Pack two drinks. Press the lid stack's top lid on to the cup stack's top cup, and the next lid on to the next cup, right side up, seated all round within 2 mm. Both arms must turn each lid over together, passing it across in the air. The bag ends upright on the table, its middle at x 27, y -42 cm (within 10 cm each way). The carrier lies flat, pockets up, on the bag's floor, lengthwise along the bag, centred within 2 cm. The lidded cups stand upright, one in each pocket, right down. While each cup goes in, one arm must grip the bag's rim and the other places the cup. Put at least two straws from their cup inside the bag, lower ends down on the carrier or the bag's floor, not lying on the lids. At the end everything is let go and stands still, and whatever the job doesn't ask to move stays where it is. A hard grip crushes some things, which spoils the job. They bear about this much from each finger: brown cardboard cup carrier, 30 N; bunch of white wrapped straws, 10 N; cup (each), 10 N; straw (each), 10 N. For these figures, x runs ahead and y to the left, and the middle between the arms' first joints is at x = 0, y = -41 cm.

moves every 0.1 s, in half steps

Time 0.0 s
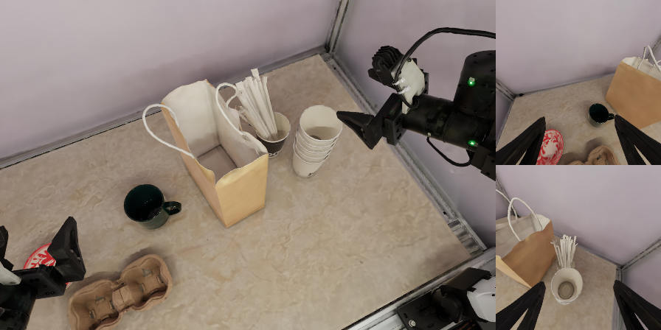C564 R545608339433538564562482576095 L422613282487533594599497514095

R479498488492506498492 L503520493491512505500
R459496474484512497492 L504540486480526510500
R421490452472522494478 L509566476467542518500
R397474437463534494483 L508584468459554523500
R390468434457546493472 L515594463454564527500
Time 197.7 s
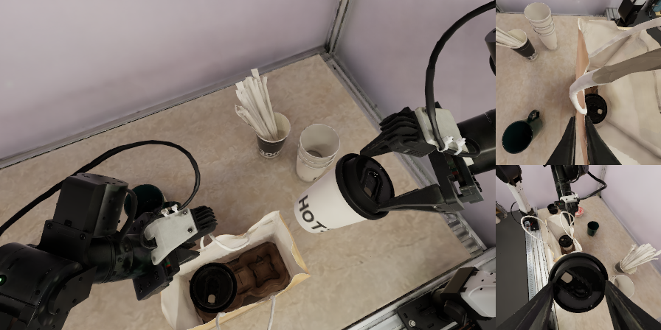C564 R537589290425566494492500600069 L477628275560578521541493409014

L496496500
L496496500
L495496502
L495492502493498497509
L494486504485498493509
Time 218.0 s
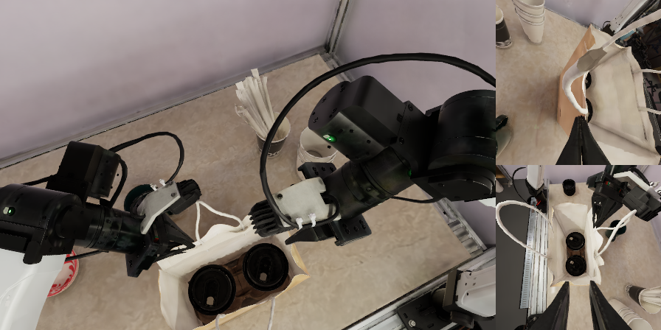C564 R513607279440577478465499594029 L476629277573568497538456418002

R503488493487484523500
R486494487493484515500
R488498488495488511500
R492504490495490506500
R493506492496492505500
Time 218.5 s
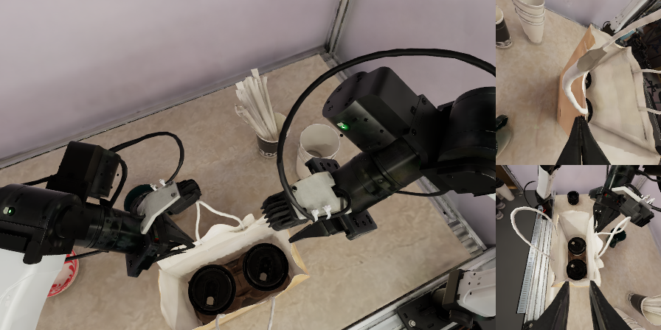C564 R512605279436572473461500592029 L476629277573568497538456418002

R497502492497494503500
R498500495
hold
hold
hold
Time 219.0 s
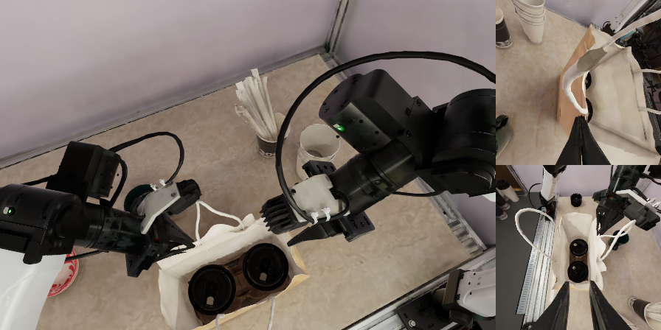C564 R512606278436571470458500591028 L476629277573568497538456418002

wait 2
R502502529503516497500
R503502561508530497500
R503504603514552493500
R504506639519572491500
R502508653524582491500
R500512658524588491500
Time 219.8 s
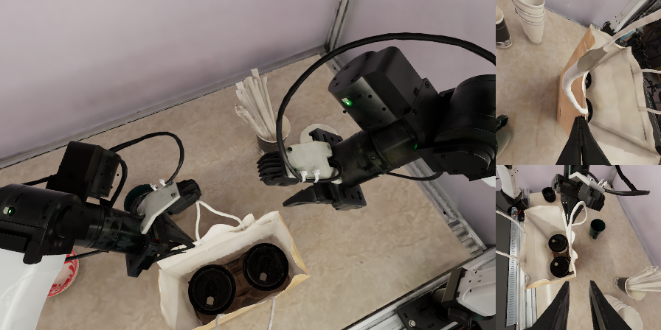C564 R512607295433574495485493599028 L476629277573568498538456418002

R494524656526590492500
R489536653526594492500
R481552647524596491500
R475560645526598492500
R469570635527598495500
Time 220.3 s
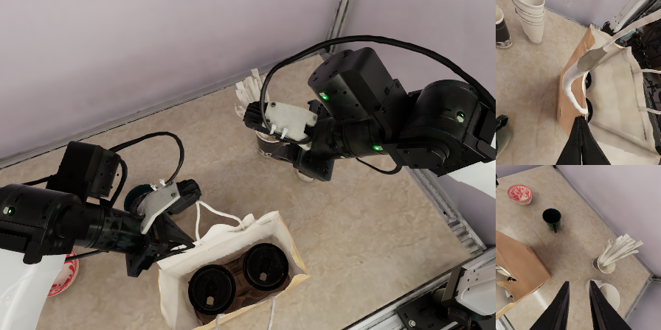C564 R510615317445577534531481593028 L476629277573568498538456418002

R464578622528596496500
R461578614530596496500
R463576613532598497500
R470564603531592499500
R477540593534584502500
